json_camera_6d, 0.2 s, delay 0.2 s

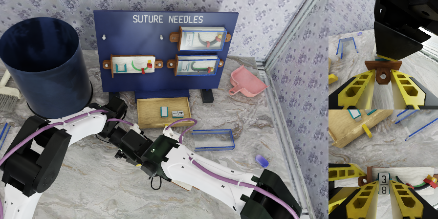R -6 162 796, 9 17 98, 89 43 -16, 19. L -52 151 823, 81 57 13, -44 74 -51, 28. Camera 841, 11 -51 -85
{"right": {"position": [-0.006, 0.162, 0.796], "rotation": [0.445, -0.888, 0.116, 0.891, 0.426, -0.158], "gripper": 0.019}, "left": {"position": [-0.052, 0.151, 0.823], "rotation": [0.386, -0.354, -0.852, -0.441, 0.740, -0.508], "gripper": 0.028}}

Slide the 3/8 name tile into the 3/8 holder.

{"right": {"position": [-0.008, 0.165, 0.795], "rotation": [0.445, -0.887, 0.120, 0.891, 0.426, -0.157], "gripper": 0.034}, "left": {"position": [-0.053, 0.150, 0.824], "rotation": [0.391, -0.351, -0.851, -0.435, 0.744, -0.507], "gripper": 0.014}}
